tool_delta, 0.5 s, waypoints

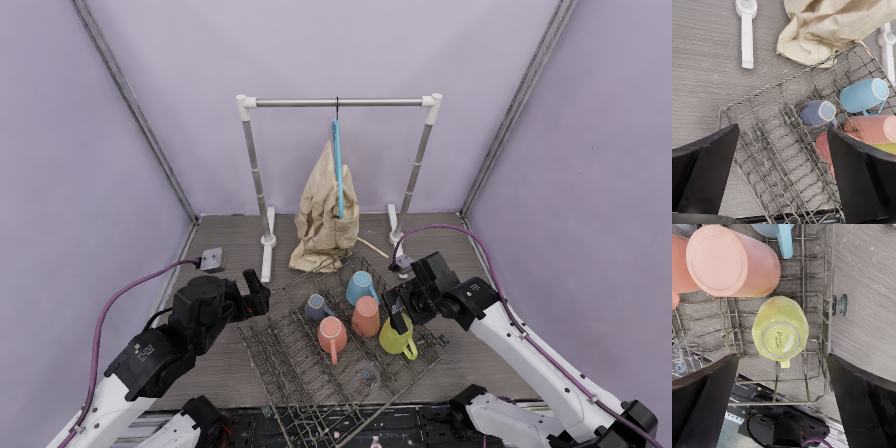R 186 681 313, -29 87 41, 86 5 50, 89. L -205 583 318, 10 46 88, 96 -27 3, 89. Camera 851, 0 73 68, 100 0 0

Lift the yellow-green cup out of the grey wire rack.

R462494571508488488500 L500500500
